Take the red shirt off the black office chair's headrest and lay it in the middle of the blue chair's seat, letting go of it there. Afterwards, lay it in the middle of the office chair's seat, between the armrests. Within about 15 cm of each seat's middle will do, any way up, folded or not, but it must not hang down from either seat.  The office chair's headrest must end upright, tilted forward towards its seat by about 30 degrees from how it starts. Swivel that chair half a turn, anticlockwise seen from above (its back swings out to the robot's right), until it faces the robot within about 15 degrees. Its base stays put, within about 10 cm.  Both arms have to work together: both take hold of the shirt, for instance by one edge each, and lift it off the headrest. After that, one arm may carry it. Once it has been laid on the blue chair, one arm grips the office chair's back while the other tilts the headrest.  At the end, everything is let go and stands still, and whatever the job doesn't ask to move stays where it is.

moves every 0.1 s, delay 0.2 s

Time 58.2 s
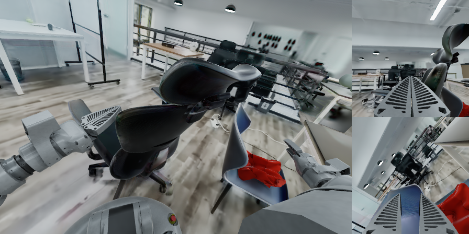C532 R660591382518513598560577479047e579601262 L470563355558474577580500440000e431596204 E478535

R499492499501497497500 L509502501
R499491499501498497493 L509501502
R499488500501497496493 L513501503
R498485500502496496500 L515500503
R498486499502496496500 L514500503500501500500
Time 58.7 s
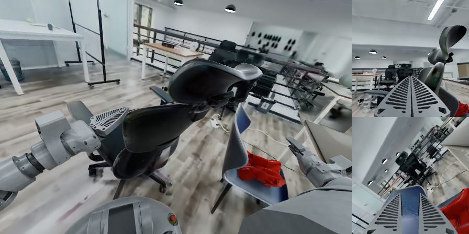C532 R660586382514509599565574484040e583599259 L476564356560475576578500438000e431597206 E478535

R499487499502497496500 L514500504
R499486499502497496500 L514500504500502500500
R498486500502496496500 L513500504
R499491499501498497500 L507502503
R498492499501498497494 L508502503
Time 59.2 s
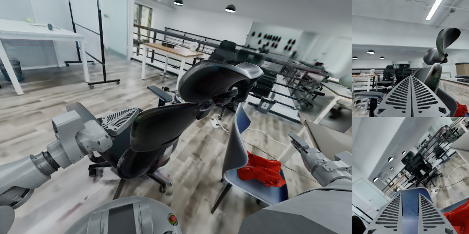C532 R659579382508505600570571491040e587598258 L483563357562475574577501436000e432598209 E478535

R496489500501497496494 L511502505
R496487501501496496500 L514501505
R495487501502496496500 L514501505
R496487501502496496500 L513501505
R495488501502496496500 L513501505
